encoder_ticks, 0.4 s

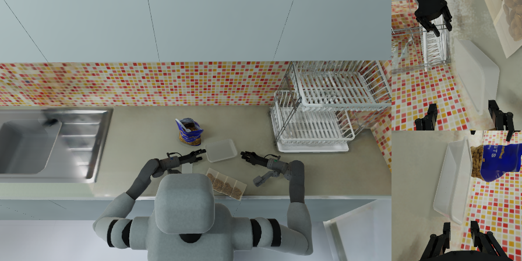R joints -3 42 8 -84 -56 -68 9, 429 -262 64, 49 82 -31, 15 27 95, 29. L joints -14 33 36 -102 55 -30 -18, 425 -41 82, 38 -89 -24, -6 24 -97, 72. Camera -120 -24 1184, 54 1 -84, 0 -100 -1
2017,2520,2138,1092,1411,1274,2152,29,1892,2425,2455,883,2676,1704,1848,72

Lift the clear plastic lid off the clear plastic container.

2035,2520,2073,1134,1312,1306,2000,27,1879,2393,2474,922,2702,1706,1865,72
